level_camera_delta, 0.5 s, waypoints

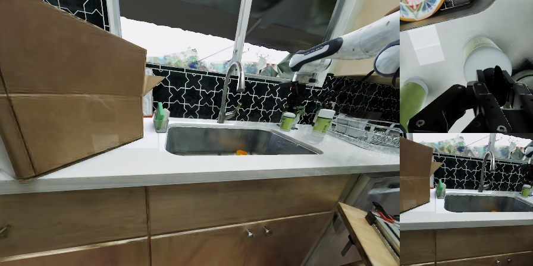R 620 71 843, 0 100 0, 5 0 100, 26. Camera 212, 3 33 94, 100 -10 0

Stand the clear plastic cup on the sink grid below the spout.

R500469496499499500562
